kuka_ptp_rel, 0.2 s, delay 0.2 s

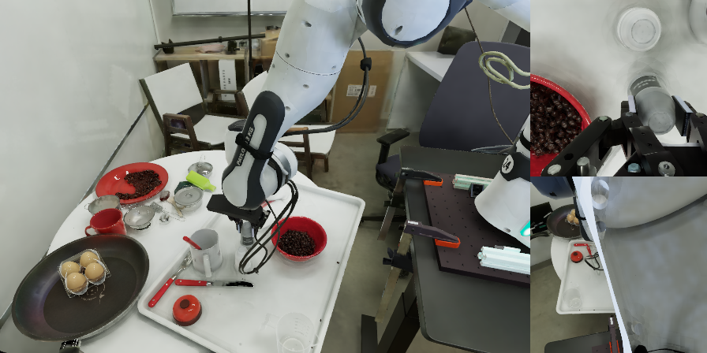R joints 13 66 -11 -101 35 164 71, 575 -21 78, 0 -1 -100, 99 -10 1, 35. Camera 361 566 731, 21 -78 -59, -96 -26 0

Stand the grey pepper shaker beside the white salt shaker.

PTP_REL {A1 0.02, A2 0.27, A3 -0.04, A4 0.25, A5 -0.08, A6 -0.07, A7 -0.18}
GRIP(0.0)
